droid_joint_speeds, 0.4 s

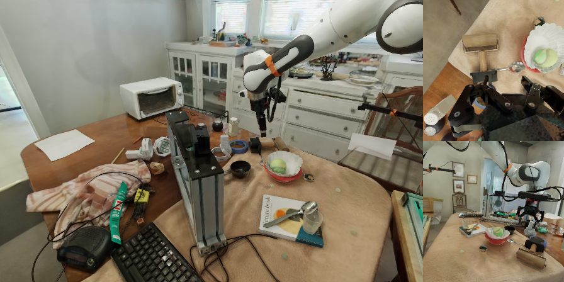R joints -15 47 -10 -81 -2 117 -48, 621 -283 129, -20 -6 -98, -44 90 4, 81. Camera 381 537 573, 46 -73 -51, -85 -53 -1

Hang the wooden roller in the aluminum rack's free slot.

[-0.11, 0.13, 0.06, 0.20, 0.03, 0.04, -0.15, 0.08]
